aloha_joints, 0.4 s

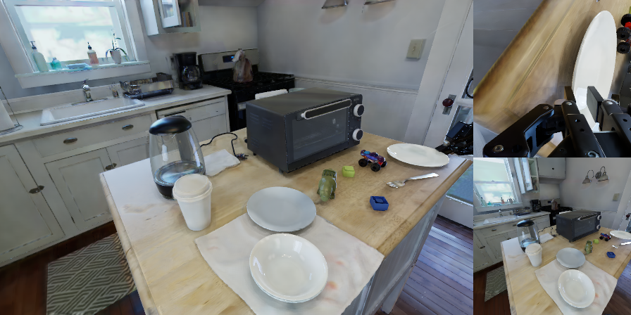R joints -52 57 -21 -79 64 90 -55, 409 -485 25, 54 61 -57, 38 43 82, 20. Camera 289 477 404, 71 -53 -46, -63 -78 -6
[-0.907, 0.996, -0.370, -1.386, 1.111, 1.572, -0.952, 0.23]

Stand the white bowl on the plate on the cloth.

[-0.927, 0.993, -0.389, -1.353, 1.099, 1.533, -0.941, 0.23]
